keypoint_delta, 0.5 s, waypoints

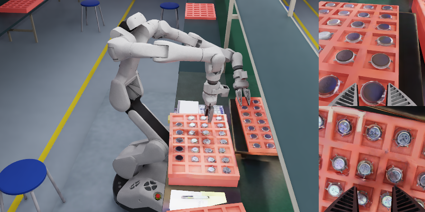R 277 1089 1478, -1 100 5, 18 5 -98, 50. L 571 1203 1788, 9 60 -79, -99 0 -12, 43. Base. Head 0 55. Camera 1309, 0 56 83, 100 0 0

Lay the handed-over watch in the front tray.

R500500500501500496499500504 L501508491505500501496499500 B500500500 E500500
